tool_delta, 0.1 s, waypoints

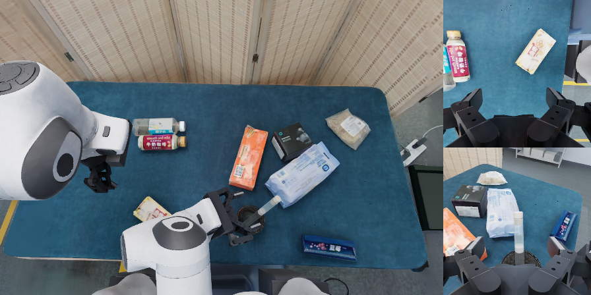R 65 676 104, 77 55 32, 43 -8 -90, 85. L -265 567 188, 0 100 -3, -2 -3 -100, 85. Camera 868, -1 92 39, 100 1 0

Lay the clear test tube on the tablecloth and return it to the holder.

R502506498499498498500
